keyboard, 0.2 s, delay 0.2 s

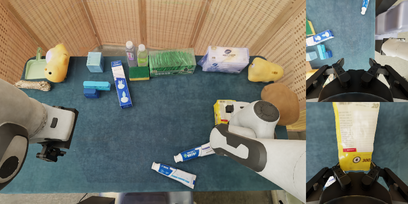R 349 787 147, 7 100 0, 99 -7 -9, 85. L -263 533 85, -2 100 -3, -8 -3 -100, 85. Camera 831, 1 93 35, 100 -1 0

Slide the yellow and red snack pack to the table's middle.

R> x50
